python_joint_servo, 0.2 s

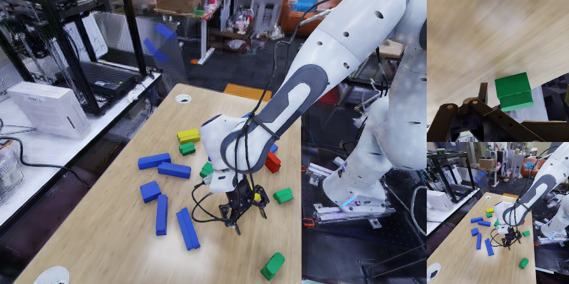R joints -4 15 22 -134 33 121 -131, 360 240 75, -48 42 -77, -78 -60 16, 87. Camera 467 513 693, 7 -69 -72, -98 -16 5
arm.servo_j([-0.078, 0.262, 0.383, -2.334, 0.585, 2.118, -2.294])
arm.gripper.move(0.087)

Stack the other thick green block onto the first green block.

arm.servo_j([-0.057, 0.189, 0.346, -2.365, 0.473, 2.223, -2.066])
